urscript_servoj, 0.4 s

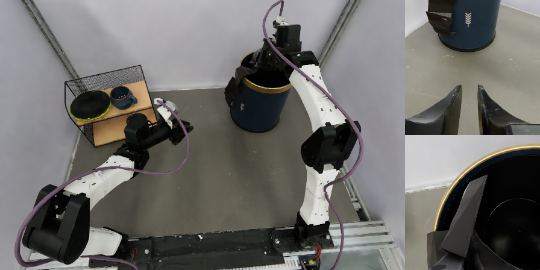R joints 7 119 128 -37 -4 22, 578 -212 302, 86 17 -49, -2 -93 -36, 3. L joints -23 82 45 32 36 2, 357 57 229, 52 -85 -8, -85 -53 3, 20. Camera -98 39 858, 55 -4 -84, -7 -100 0
servoj([0.1230, 2.0805, 2.2262, -0.6430, -0.0618, 0.3783]) # right
rq_move(246) # right
servoj([-0.4007, 1.4320, 0.7811, 0.5532, 0.6222, 0.0279]) # left
rq_move(198) # left

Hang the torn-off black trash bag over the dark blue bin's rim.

servoj([0.1046, 2.1525, 2.2756, -0.7547, -0.0791, 0.4957]) # right
rq_move(255) # right
rq_move(197) # left
